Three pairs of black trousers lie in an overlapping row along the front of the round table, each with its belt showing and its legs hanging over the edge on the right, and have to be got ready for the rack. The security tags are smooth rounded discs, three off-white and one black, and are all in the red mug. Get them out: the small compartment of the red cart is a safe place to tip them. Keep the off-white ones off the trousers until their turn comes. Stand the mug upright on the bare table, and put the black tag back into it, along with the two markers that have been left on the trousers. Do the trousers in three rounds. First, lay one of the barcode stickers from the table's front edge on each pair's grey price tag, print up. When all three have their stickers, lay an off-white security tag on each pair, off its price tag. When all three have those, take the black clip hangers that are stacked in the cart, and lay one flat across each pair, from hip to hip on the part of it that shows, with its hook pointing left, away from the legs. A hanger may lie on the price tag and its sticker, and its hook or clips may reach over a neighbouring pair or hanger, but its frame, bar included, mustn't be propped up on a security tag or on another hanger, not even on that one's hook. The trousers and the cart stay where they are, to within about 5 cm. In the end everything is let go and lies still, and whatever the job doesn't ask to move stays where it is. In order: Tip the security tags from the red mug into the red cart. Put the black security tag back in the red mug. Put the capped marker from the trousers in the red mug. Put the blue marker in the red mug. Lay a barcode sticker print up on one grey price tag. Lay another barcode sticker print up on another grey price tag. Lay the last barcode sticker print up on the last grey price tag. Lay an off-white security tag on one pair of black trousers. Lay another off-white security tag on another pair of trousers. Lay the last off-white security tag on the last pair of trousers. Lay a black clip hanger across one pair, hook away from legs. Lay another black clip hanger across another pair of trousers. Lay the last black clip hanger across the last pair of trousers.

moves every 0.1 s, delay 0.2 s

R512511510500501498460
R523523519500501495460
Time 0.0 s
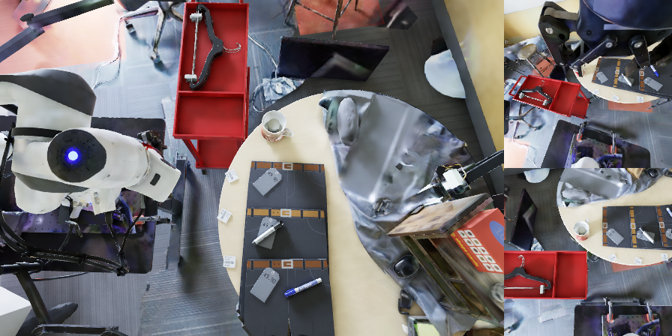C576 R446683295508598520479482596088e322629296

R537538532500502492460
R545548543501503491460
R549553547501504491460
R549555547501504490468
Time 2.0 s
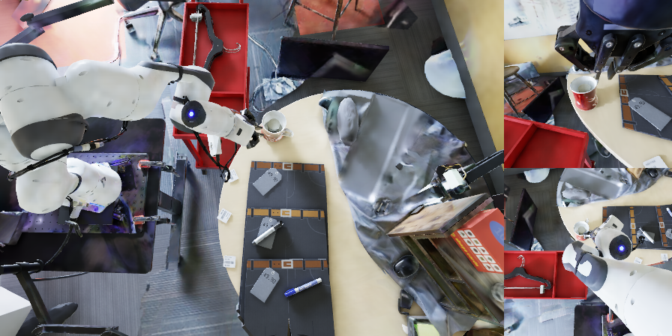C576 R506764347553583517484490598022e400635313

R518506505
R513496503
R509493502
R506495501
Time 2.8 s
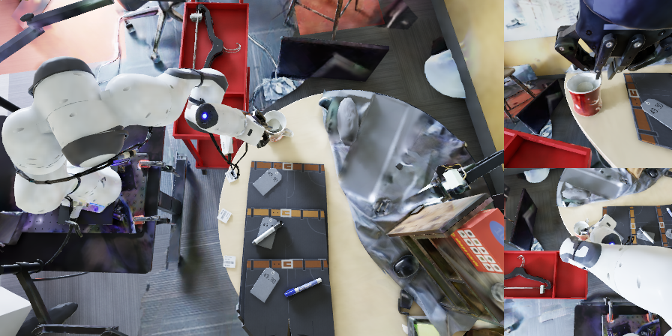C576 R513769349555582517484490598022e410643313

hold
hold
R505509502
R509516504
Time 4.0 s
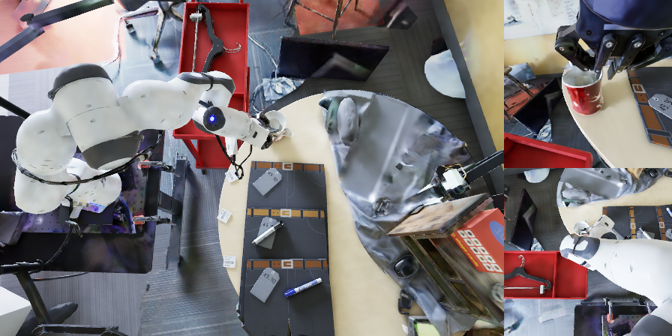C576 R517777351554582517486489598022e417650313

R509510505
R508509504
R506506503
R505504502
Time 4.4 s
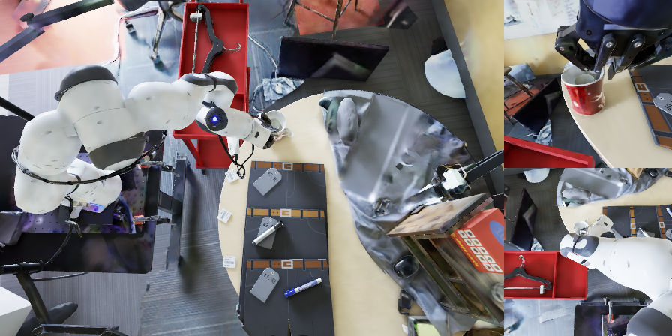C576 R518780352554582518486488598022e419652313

R504502502
R504501502
R503501502
R502501501
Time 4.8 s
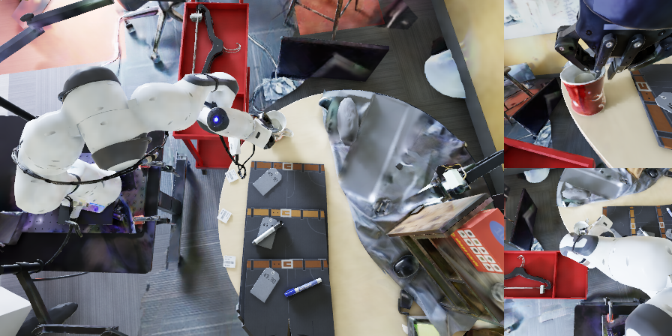C576 R519780352554582518485489598022e419653314

R501501501500501499478
R501501500501501499478
R500501500501501500481
R499501499501501500491e500499500
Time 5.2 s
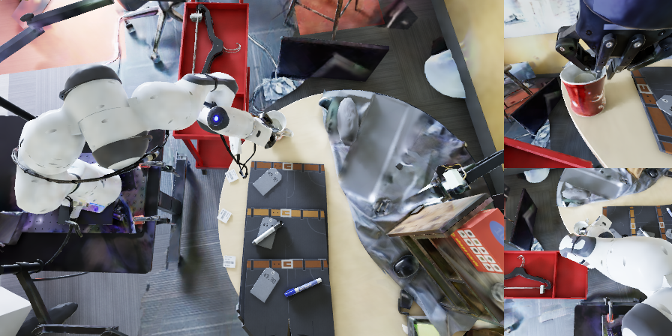C576 R520781352555582517484490598014e420653314

R499501499501501501494
R498501499500500501494
R496501499500500501494
R496501500
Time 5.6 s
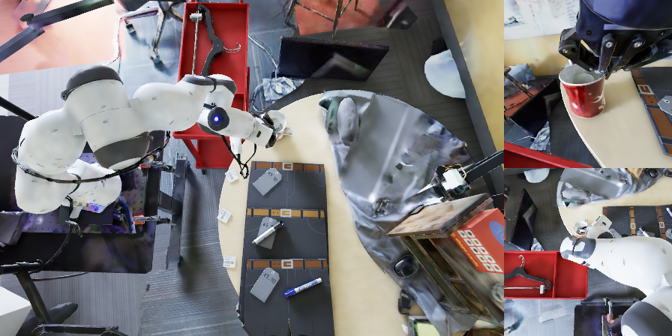C576 R521781352556581517485490598007e420654314

R496501500
R496501500
R496501500
R496501500
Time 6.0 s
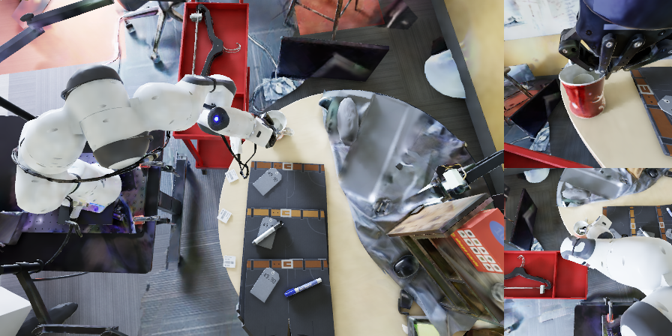C576 R521781352556581517485490598007e420654315

R496501500
R496501500
R496501500
R496501500
R497501500
R498500500
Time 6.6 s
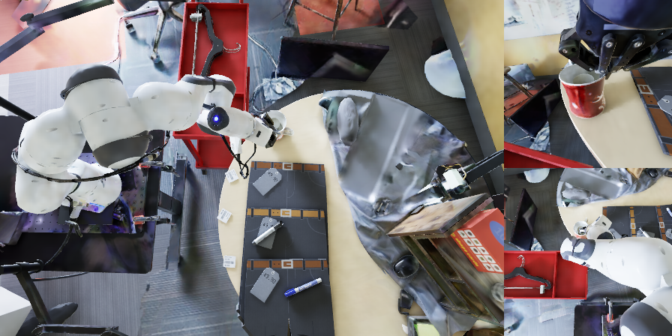C576 R520781352556581517485490598007e420653315

hold
hold
hold
hold
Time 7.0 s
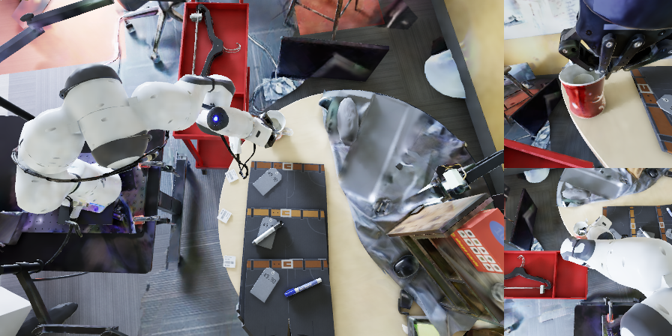C576 R520781352556581517485490598007e419653315

R499486500
R499472500
R487465507508506506494
R477458514514512510494
R461460525523520517494
R449465532529526522494
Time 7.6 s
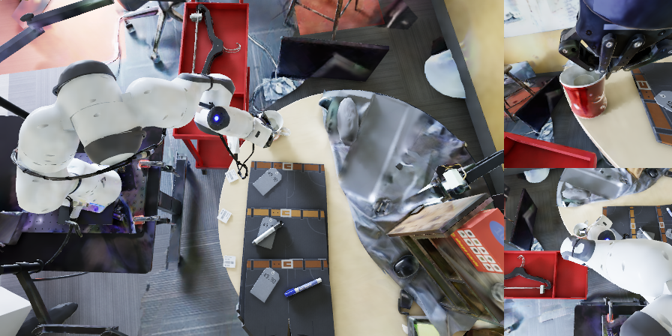C576 R515779353549585520489483598006e415648316

R440472537531530527494
R437478538531532530494
R439483536529533533494
R440486536527534534494
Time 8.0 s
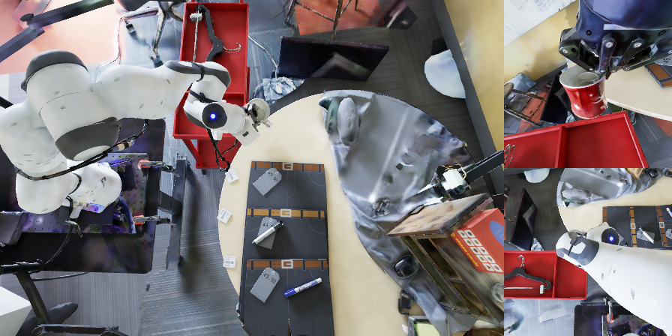C576 R496776364530589534525458587006e406640315

R442489536524534536494
R443492538523533538494
R445495538520532538494
R449497538518531539494
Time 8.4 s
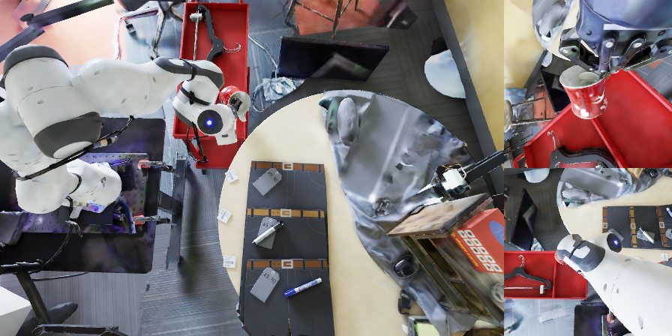C576 R473778374507586550569459560006e401636315

R457498535515527535494
R465500533513524532494
R478502526514518525494
R488503520516513520494
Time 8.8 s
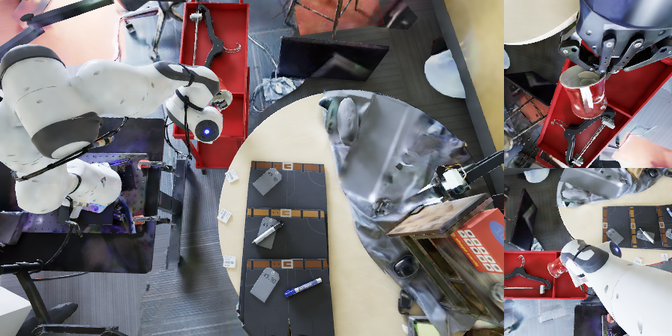C576 R453781383489577563593487533006e401636314

R498503512519509513494
R505503507520507509494
R507502505520505504494
R507502506520504502494
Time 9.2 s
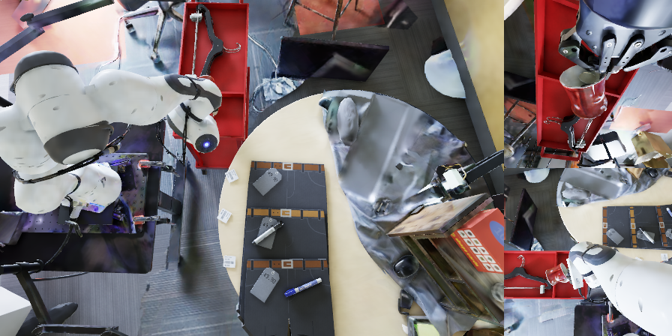C576 R444784386480566573597503524006e406639312

R505501507519503500494
R504500507519503500494
R503498506518503500494
R503496505518503500494e520522482
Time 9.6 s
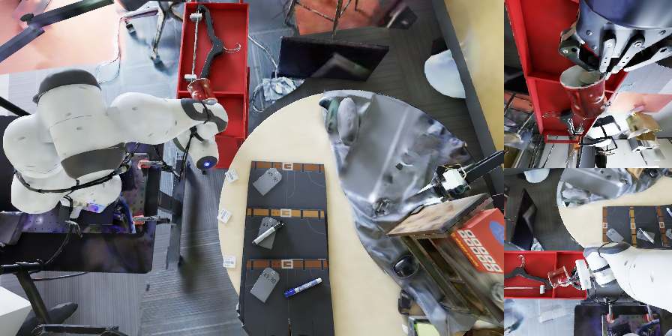C576 R439787384477549584597507523006e413645305

R503494504519503500494
R503491503519503500494
R503488502519503500494
R504486501519503500494
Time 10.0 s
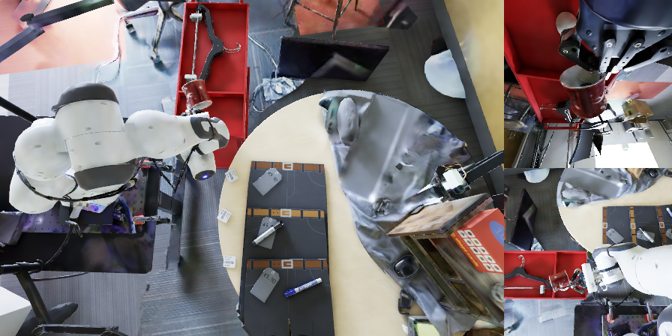C576 R433786384475534591597508524006e418651301

R503483499521503501494
R501480497522502501494
R506485498517502499494
R511491500511502497494
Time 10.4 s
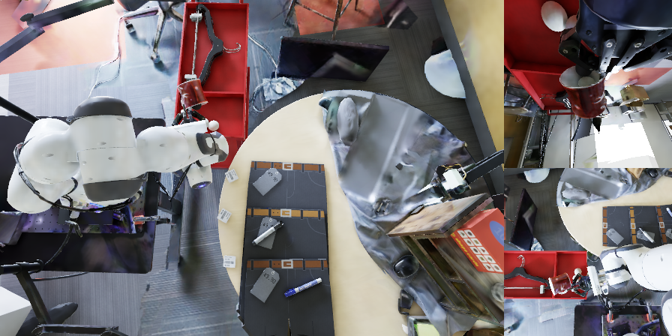C576 R429782383475516596597510523006e422656296

R515495503507502496494
R516496504505501495494
R516496505504500494494
R517497505503500494494
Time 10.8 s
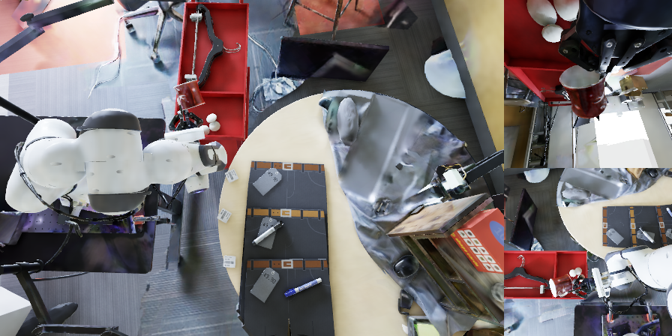C576 R428781382477509597597511522006e424659292

R514498504503500496494
R510498503502501497494
R504499502
hold
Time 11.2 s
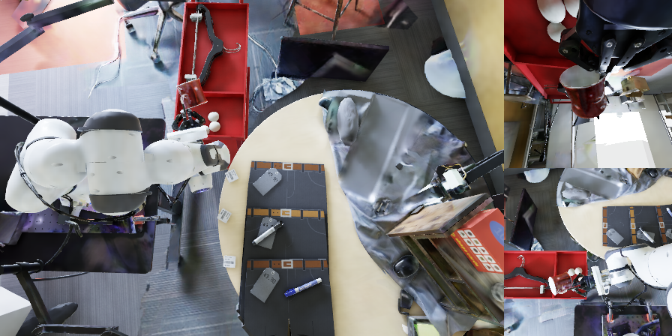C576 R432780383477508597597506523006e424659291

hold
hold
hold
hold
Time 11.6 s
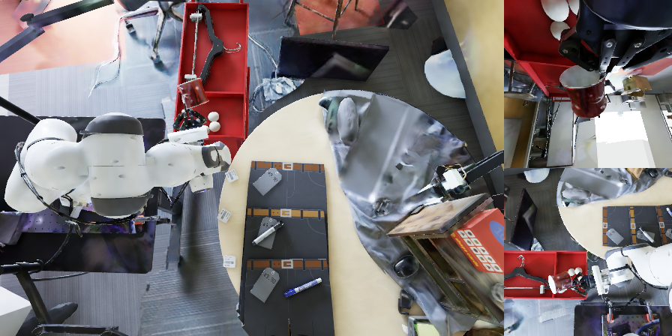C576 R432780383478507597597505522006e424660290

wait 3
R518496497495500488494
R537491493492500476494
R561483490488500462494
R578475487485500453494
R586472486482498449494
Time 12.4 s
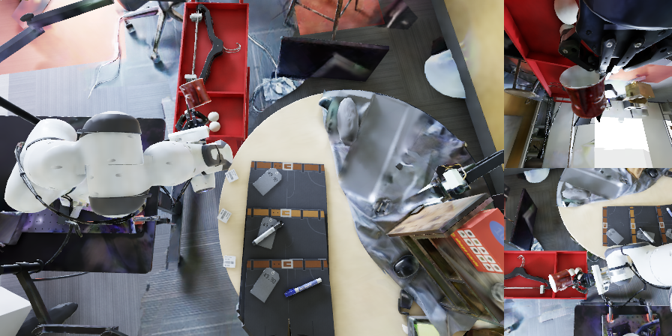C576 R439780381479515597597488523006e421656292

R587472486481496447494
R585475487480493447494
R584479489479491447494
R584483490478488449494
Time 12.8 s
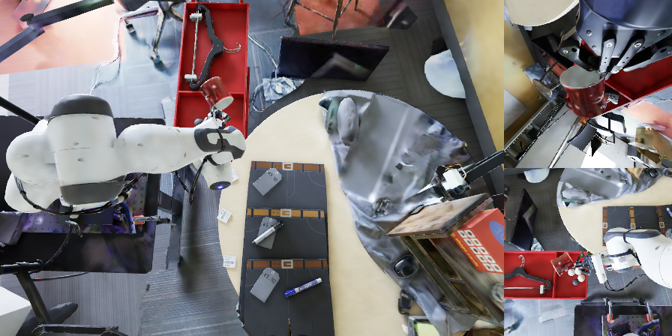C576 R466774375491542590577446533006e413646296

R585487489476486450494
R586490488475483451494
R587492487473482453494
R589495485471480455494
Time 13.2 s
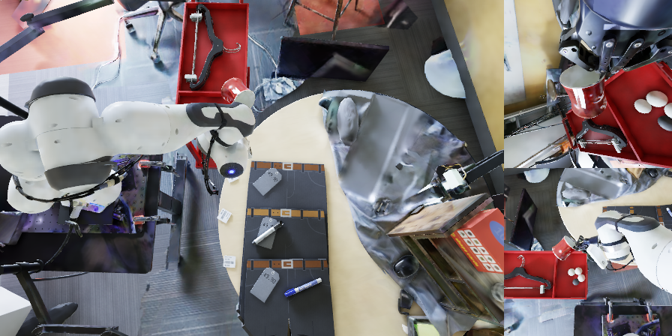C576 R490769372508563577536426557006e409641302

R591499485470479456494
R590504487470478460494
R589508488469479462494
R582511489471481467494
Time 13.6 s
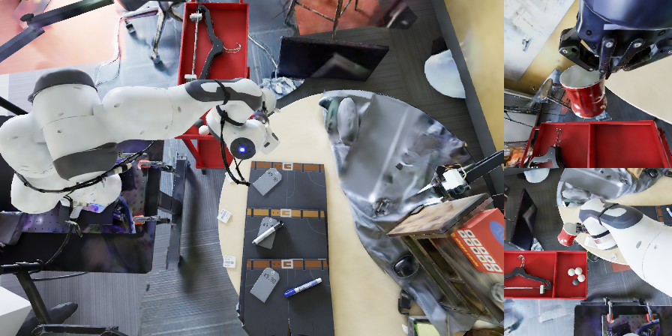C576 R514766366525577558490442581006e412644307

R576511490473482471494
R565516492477485476494
R558521493480487480494
R542526495486492486494e522536520
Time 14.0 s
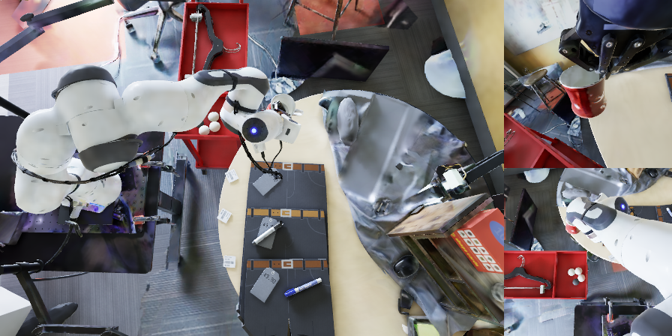C576 R533769363539582542460473588006e418652313

R530529498491496491494
R521523499495498494494
R517516500497499495494
R515510499498500495494
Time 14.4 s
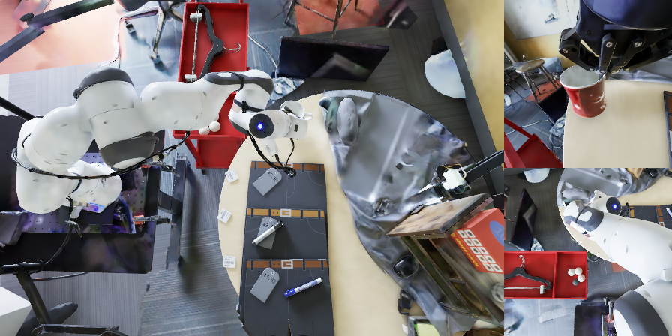C576 R540777362543583537452486587006e423659316

R514507500498501496494
R512503501499501496494
R512501502499501497494
R511500501499501497494
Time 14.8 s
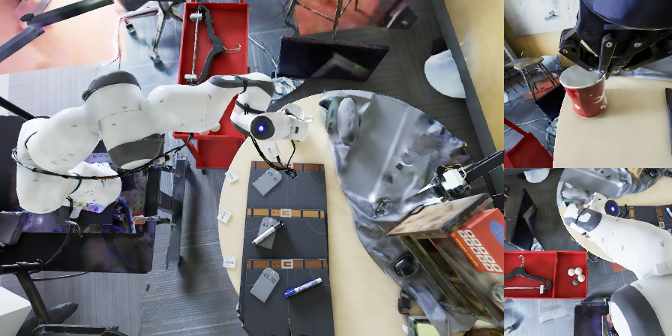C576 R541780361543583536452488587006e425662317

R510500501499501497494
R509501501499501497494
R509501501499501497494
R508501501
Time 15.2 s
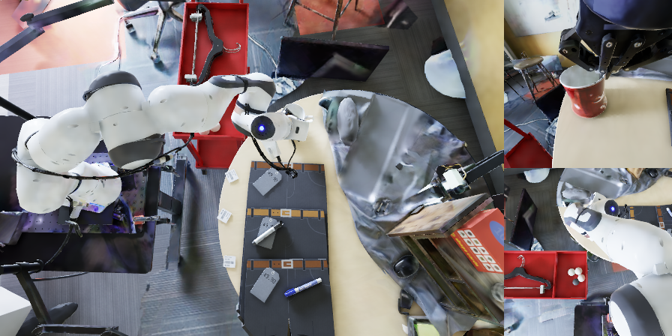C576 R542780361544582536452488587006e425663317

R506501501
R504501499
R502502498
R500502498
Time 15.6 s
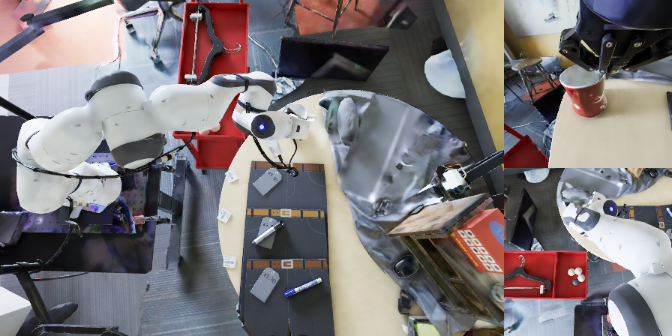C576 R544780362546582535452489587006e426664317

R499502498
R499502498
R499502498
R499502498
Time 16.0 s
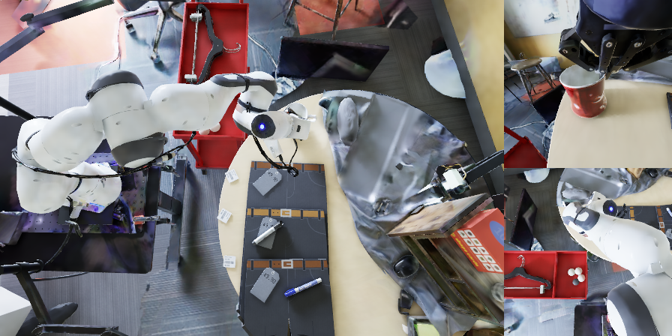C576 R544780361546581535452490587006e426664318

R499502498
R499502498
R499502498
R499502499
R498501499
R498501499
R498501499
R498501499500499500516
R498501499500499500516
R498501499500500500515
R498498501501500501506
R491482496
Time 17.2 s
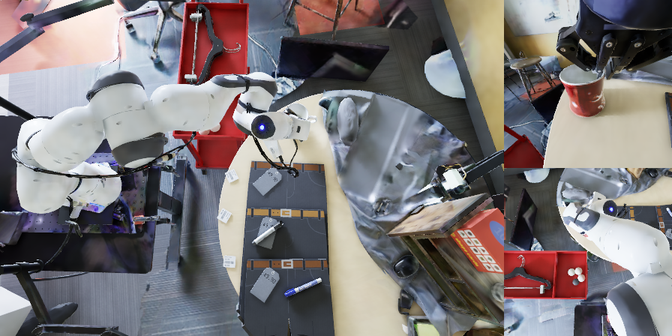C576 R544781361546582534452491587022e426664318

R482468491
R462463494498499503530
R442462500495498506530
R421474513492496510527
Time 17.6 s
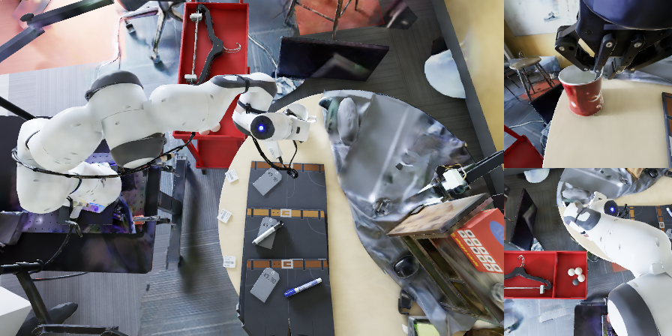C576 R543777359547582534452491587025e423660319

R407486522489496514518
R400496526487496516508
R398502526486496516500
R400507524486497516500
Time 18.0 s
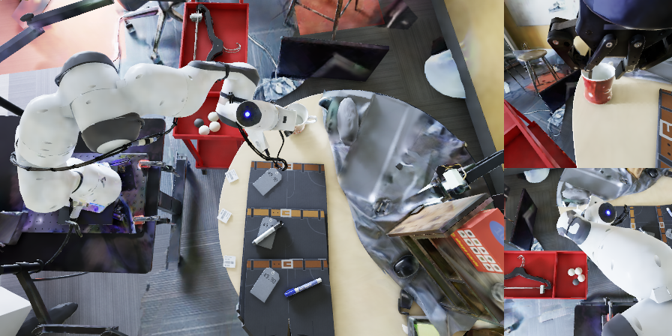C576 R523773366538588528448495585052e413649325

R402509521486497516500
R405512519487497516500
R407514518487497516500
R409518517487497516500
